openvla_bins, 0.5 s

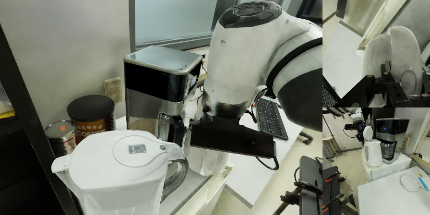R 139 101 474, 7 66 75, -97 -12 19, 33. Camera 650, 7 -83 -55

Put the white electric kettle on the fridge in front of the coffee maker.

163 120 134 122 68 90 0
